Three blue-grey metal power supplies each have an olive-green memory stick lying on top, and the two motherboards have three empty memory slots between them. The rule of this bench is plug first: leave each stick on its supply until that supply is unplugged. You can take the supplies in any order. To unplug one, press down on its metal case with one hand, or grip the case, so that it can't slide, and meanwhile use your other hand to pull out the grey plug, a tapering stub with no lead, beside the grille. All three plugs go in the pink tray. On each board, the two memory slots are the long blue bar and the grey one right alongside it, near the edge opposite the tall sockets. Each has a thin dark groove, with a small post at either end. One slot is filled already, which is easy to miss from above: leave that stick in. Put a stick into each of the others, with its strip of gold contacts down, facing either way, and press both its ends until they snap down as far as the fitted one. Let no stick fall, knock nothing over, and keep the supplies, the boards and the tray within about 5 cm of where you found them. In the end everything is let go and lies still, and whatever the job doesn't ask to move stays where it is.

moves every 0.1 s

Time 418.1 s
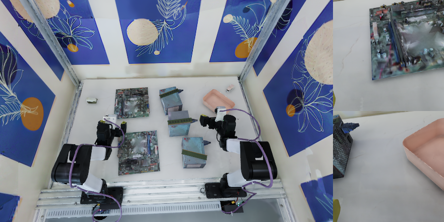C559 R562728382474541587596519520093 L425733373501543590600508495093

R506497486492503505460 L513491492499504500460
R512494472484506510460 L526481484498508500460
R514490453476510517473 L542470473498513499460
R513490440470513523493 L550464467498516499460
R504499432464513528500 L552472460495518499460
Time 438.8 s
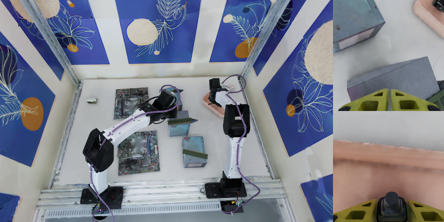C559 R586747419537583541577497436024 L511707375544575549590462478000

R500501507503500500490
R500500504
R499499502
hold
hold
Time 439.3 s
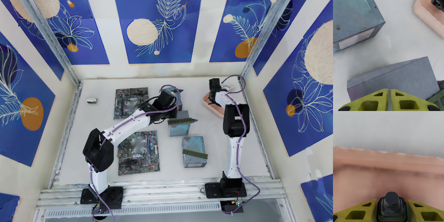C559 R586747420538582543577499436024 L511707375544575549590462478000

hold
R499500500500500500524
R499500500500500500524
R500500499500500500520
hold
hold
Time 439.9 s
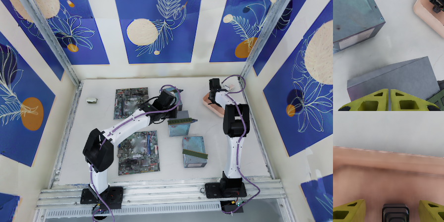C559 R586747420538582543577499436046 L511707375544575549590462478000

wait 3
R498484499
R497468498
R496451496
R497434496
R491419492501501506500
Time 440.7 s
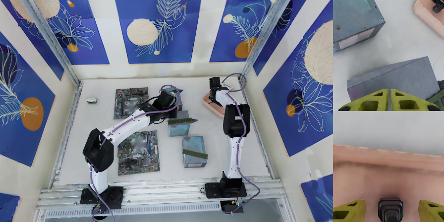C559 R586743419538583540577496436046 L511707375544575549590462478000

R485411485500502512500
R474416468495504523500
R464427452490506533500
R457442436485508540500
R452452427481510543500
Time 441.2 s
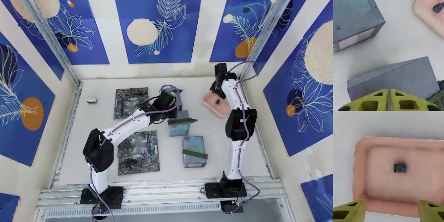C559 R578718412517592534573511433046 L511707375544575549590462478000

R450459421478514546500
R447460421477517547500
R444463424476519547500
R442465428475521547500
R443473433473522547500
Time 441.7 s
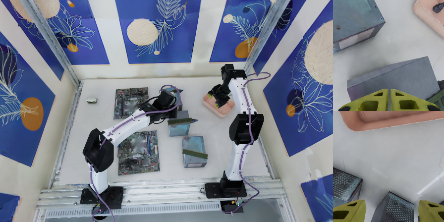C559 R563712390476597510550521416046 L511707375544575549590462478000

R445480437470523546500
R447488444469525545500
R448491449469526544500
R448493460476522537500
R450494477485518529500
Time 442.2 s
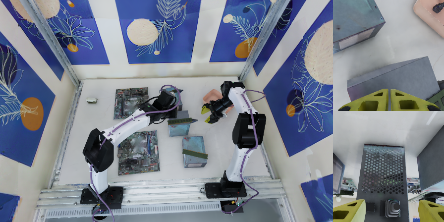C559 R549720370439578487521499402046 L511707375544575549590462478000

R462485492495512520500
R473477499499508515500
R481471501501506512500
R486471498500505510500
R488473495499504509500
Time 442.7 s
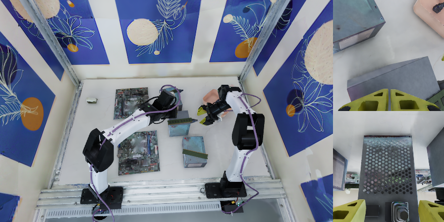C559 R544722370432573490514499401046 L511707375544575549590462478000

R488474493498503509500
R489477493498502508500
R491484493497502506500
R494491493496501504500
R496496494497500503500
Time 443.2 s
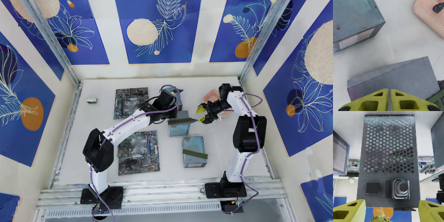C559 R541716370427568492511501401046 L511707375544575549590462478000

R499499496
R500500498
R501501499
R501502500
R501502500
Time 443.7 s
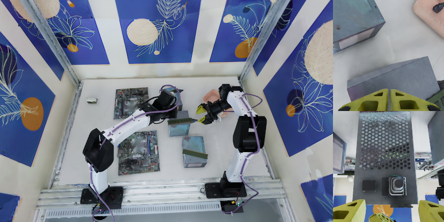C559 R541715369426567491511499401046 L511707375544575549590462478000

R501502500
R501502500
R501502500
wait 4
R497504499501501499500 L500501501500501501500
R494508496500503499500 L499504502
R490510497501503499500 L499508502499501502500
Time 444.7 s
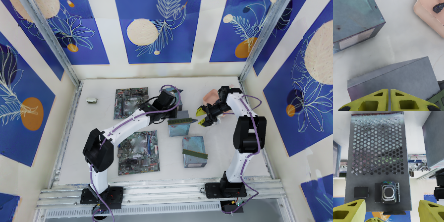C559 R540718366427567489511496401046 L510707375544575549590462478000

R487508502502504499500 L500511502498501502500
R491504508504503499500 L501511501498501502500
R492504509503503499500 L501514501498501503500
R493505510503503500500 L501517501497501503500
R491506508502503500500 L501519501497501504500
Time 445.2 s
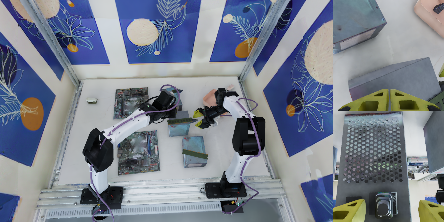C559 R537720365427567490511497401046 L510707375544575549590462478000

R493504507502503500500 L501519501497501504500
R493502508503503500500 L501520502497501504500
R493502508503503500500 L501523502496501504500
R492502508503502500500 L502525502496501505500
R492502507502502500500 L502526502496501505500
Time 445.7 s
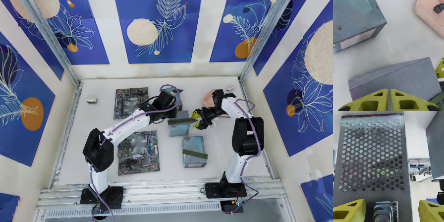C559 R535723365427568491510497401046 L510708375544575549590462478000

R494501508502502500500 L502525502496501505500
R496500507 L501522501497501504500
R497500507502502500500 L501520501497501504500
R498499507 L501520501497501504500
R498499506 L501520501497501504500
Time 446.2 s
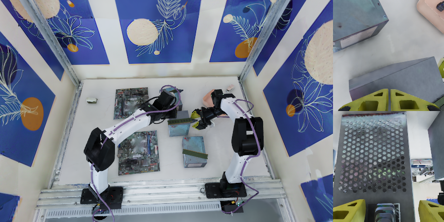C559 R534723365427568491510498401046 L510710375543577548590463479000

R498499506 L501518501497501504500
R498499506 L501511501498501502500
R499499504 L501505500
R499499502 L501505500
L501505500
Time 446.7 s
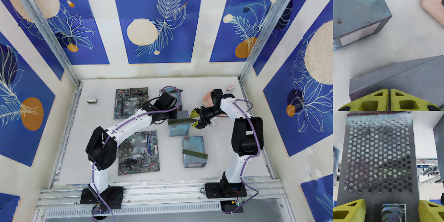C559 R533723366427568493508499400046 L510713375542578547591464479000

L501505500
L500505500
L500505500
L500505499
L499504499
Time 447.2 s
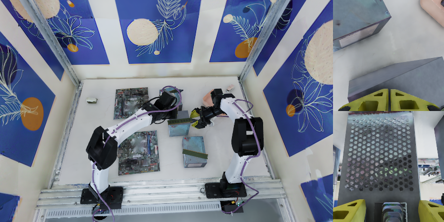C559 R533723366427568493508499400046 L511713376542578547591464478000

L499504498
L499504498
R501501500500500500460 L493523493494500506500
R501500500500500500460 L488541488490500510500
R500500500500500500476 L482556481486500514500
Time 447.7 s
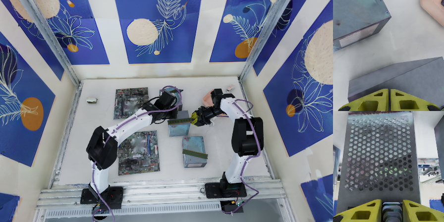C559 R533723366427568493508499400017 L511713376542578547591464478000

R500501500500500500484 L476570475482500517500
R502501500500500493484 L476572475482500517500
R504501500501501486484 L475574474481500518500
R508501501502501473490 L475574474481500518500
R511501501503501463490 L475574474481500518500
R515502502504501455490 L475573474481500518500
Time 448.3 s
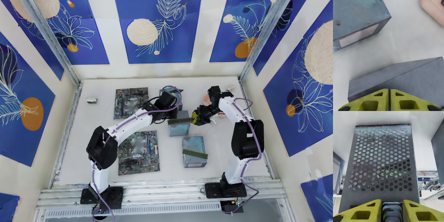C559 R534722367439579496507500400017 L511713376542578547591464478000

R516503502504501452490 L475573473481500518500
R517505501503502451490 L475574473481500518500
R519507500501503451490 L475574472481500518500
R521509500501504451490 L475574472481500518500
R523511500500505451490 L475574472481500518500
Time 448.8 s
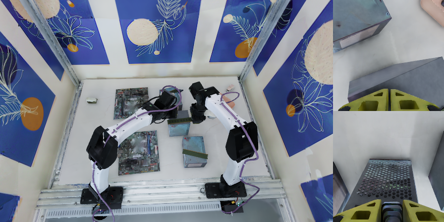C559 R537719367494600507511508401017 L511713376542578547591464478000

R523513500498504467490 L475574472481500518500
R523515500496504481490 L475574472481500518500
R523518500494503493490 L475574472481500518500
R523518499493502496490 L475574472481500518500
R523518499493502498490 L481559478485500514500
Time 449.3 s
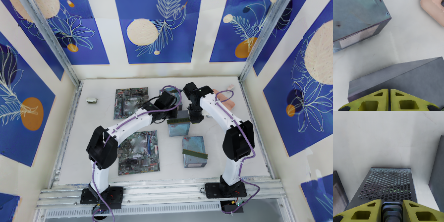C559 R537718367503600508509508401017 L511713376542578547591464478000

R524518499494501498490 L487543485489500510500
R524517499495500495490 L494521492495500505500
R524516500495500492490 L501498500501500500500
R524516500496500490490 L500488499502500498500
R524515500496500490490 L498479498504500497500
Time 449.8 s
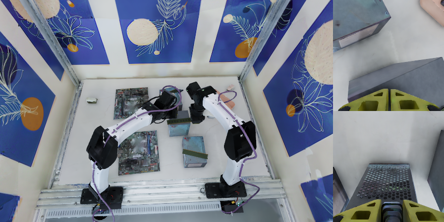C559 R537719367496600506509507401017 L511713376542578546591464478000

R524515501496501490490 L498479498504499497500
R524514501497501489490 L498480498504499497500
R524514501497501489490 L498480498504499497500
R524514501497501489490 L498480498504499497500
R524514501497501489490 L498480498504499497500
R524514501497501489490 L498480498504499497500
R523514501497501489490 L498480498504500497500
R524514501497502489490 L499480498503500497500
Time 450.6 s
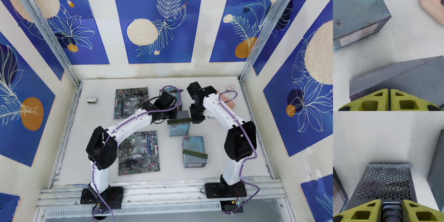C559 R537719367495600506509506401017 L510712376542578546591464478000

R523514500497502489490 L500481499503500497500
R523514501497502489490 L501484500503500498500
R523514501497501489490 L501490500
R522514501497501489490 L501495501
R523514501497502489490 L502498501
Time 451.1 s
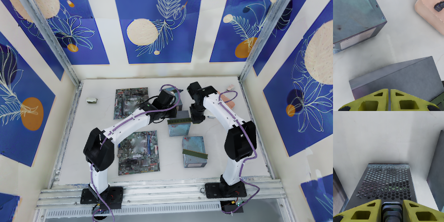C559 R537719367495600506509506401017 L510708375544576548590463477000

R522514501497502489490 L502498501
R522514501497502489490 L501498501
R522514501497502489490 L501499502
R522514501497502489490 L501498502
R522514501497502489490 L501498502
R522514501497502489490 L501498502
R522514501497502489490 L501499502
R522514501497502489490
R521514501497501489490
R520514501497501489490
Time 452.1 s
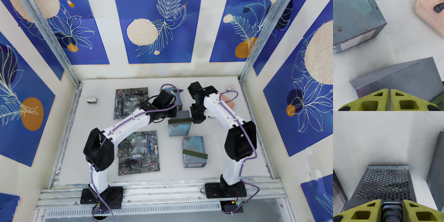C559 R538719367496600505509506401017 L510707376544576549590463477000

R519514501498501489490
R519514501498501489490
R519514501498501489490
R519513501498501489490
R519513501498501489490
R519513501498501489490
R519513501498501489490
R519513501498501489490
R519513501498501489490
R519513501498501489490
R500500500500500500490 L500500500
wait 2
R503501500
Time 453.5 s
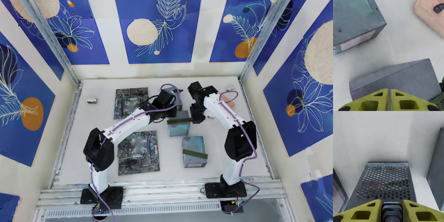C559 R537719367493600505509505401017 L510707376544575549590463477000

R505501501500500497490
R505501500500500497490
R505501501500500497490 L500506498
R505501501 L500511497499500501500
R505501500 L500515498498500501500
R505501500 L500519499497499502500
R505501500 L500523498497499502500
R505501500 L500526499496499503500
R504501500 L495540493492500506500
R504501500 L490554488489500510500
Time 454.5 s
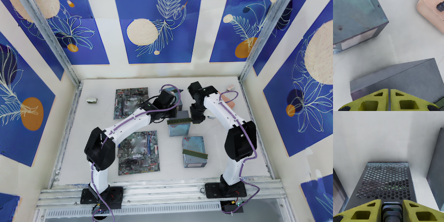C559 R537719367493600505509505401017 L510710376542577548591464478000

R504501500 L485564482485499513500
R504501500 L480572476483499515500
R506499500500500495490 L478571474482500515500
R508498501501500493490 L476576472481500517500
R512495501501500490490 L476576472481499517500
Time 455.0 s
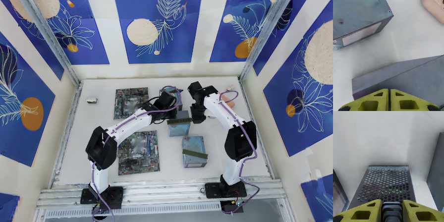C559 R540719367498600506509506401017 L510713376541578547591465479000

R511493500501500489490 L476576472481499517500
R506489500500500491490 L476576472481499517500
R503486501501500491490 L476576472481500517500
R501485503501500495490 L476576472481500517500
R500486501 L476576472481499517500
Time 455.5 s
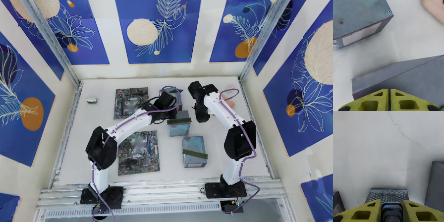C559 R547716368515599508509506401017 L510713376541578547591465479000

R497488500 L476576472481499517500
R495489500499499503490 L476576472481500517500
R492490500500499504490 L476575472481499517500
R491492501500499505490 L476576472481499517500
R490493502500499505490 L482560478485500513500
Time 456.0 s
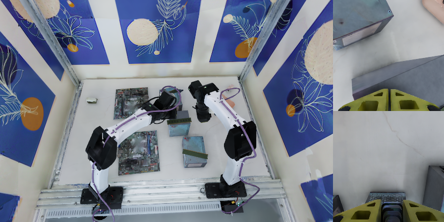C559 R549715367518598507509505401017 L510713376541578547591465479000

R489493502500499505490 L488545485489500509500
R488493502500499505490 L494523492495500504500
R488494502500499506490 L501500499500500498500
R489496501500499505490 L501490499502500497500
R490500499499499505490 L500480498504500495500
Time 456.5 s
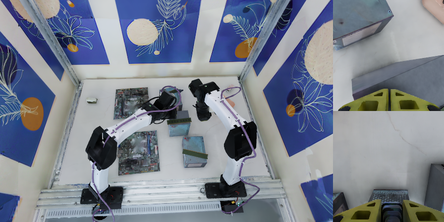C559 R548713368517598508509507401017 L510713376541578547591465479000

R491501498498499504490 L500480498504500495500
R493501499499499503490 L500481498504500496500
R496501499 L500482498503500496500
R498500499 L500484498503500496500
L500484498503500496500
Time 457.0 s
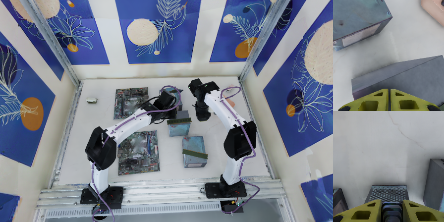C559 R547713368514599507509506401017 L510712376542578547591464478000

L500484498503500496500
L500486498503500496500
L500493498
L500502498
L500508498
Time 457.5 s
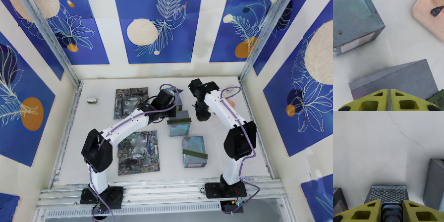C559 R547713368514599507509506401017 L510706375545574550589462477000

L500508498
L501505499
L501504499
L501504500
L501504499
L501504500
L500504500
L500503500
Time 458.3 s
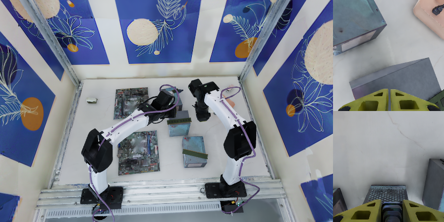C559 R547713368514599506509505401017 L510707375544574550590462477000

L500503500
L500503500
R508493513501495501490 L501488501
R517488524502489502490 L501472502
R522490546505479503490 L501466520503503505500
R526499561505472503490 L500467537507507509500
R527515567505465501490 L495498551509511516500
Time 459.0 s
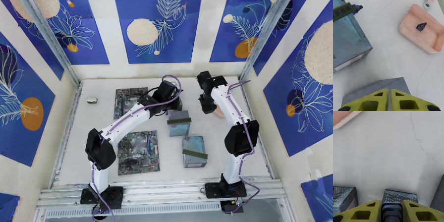C559 R553709377511599514523511403017 L513693380548569554588461472000

R525524571506462501490 L484529557508512522500
R527527570509461500490 L477550557507512525500
R529526572512461499490 L478554554508513524500
R532529570514463497490 L480552548509514521500
R535532569515464496490 L482548546511514518500
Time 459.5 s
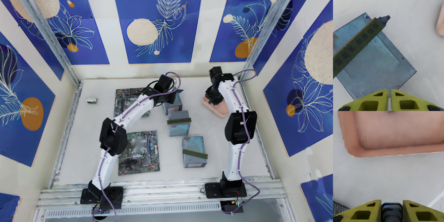C559 R567721400505598522564513425017 L507711402537576554590487457000

R534537563515467495490 L486543539509511514500
R533540558515470495490 L490540533507509511500
R522541545512477496490 L495525523505506507500
R513545533509484498490 L497511517505504504500
R504546524507490500490 L498498514505502502500
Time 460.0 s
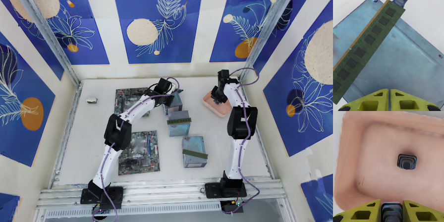C559 R578735413504595531583514447017 L504725408533578553586498450000

R502546520506494501490 L498494513505502501500
R500533518506497502490 L497495512504501501500
R501520518506498502490 L496496511504501501500
R501511517506499502490 L496498510
R501508516505499502490 L495503507
